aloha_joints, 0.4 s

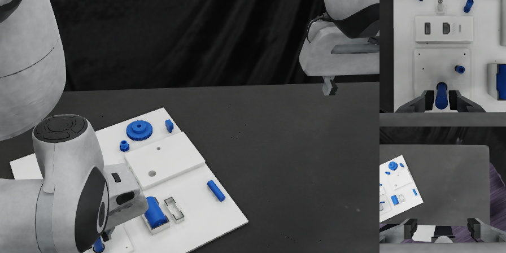R joints -1 -39 0 -158 1 121 45, 335 -258 315, 3 1 -100, -3 -100 -2, 78. L joints -17 6 -3 -174 -16 180 18, 275 177 48, 0 0 -100, 39 -92 0, 23. Camera -123 48 706, 71 -7 -70, -10 -99 0
[-0.293, 0.112, -0.045, -3.033, -0.272, 3.145, 0.316, 0.29, -0.017, -0.681, -0.008, -2.756, 0.011, 2.108, 0.779, 1.00]

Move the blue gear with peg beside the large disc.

[-0.408, 0.001, 0.135, -3.036, -0.058, 3.038, 0.168, 0.31, -0.017, -0.681, -0.008, -2.756, 0.011, 2.108, 0.779, 1.00]
